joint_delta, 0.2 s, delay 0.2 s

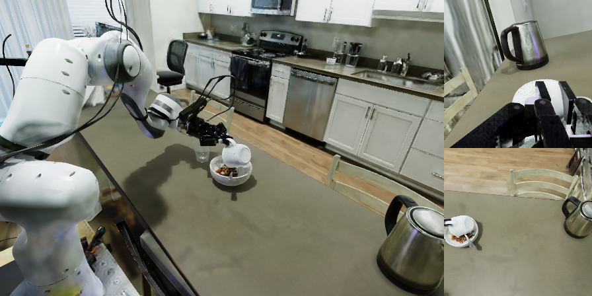R joints 40 44 -9 -94 -66 78 -27, 594 64 183, 13 -99 -2, -97 -12 -23, 15. Camera -13 -503 617, 62 61 -49, 71 -70 3

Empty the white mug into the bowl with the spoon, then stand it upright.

R487465502476508529495485
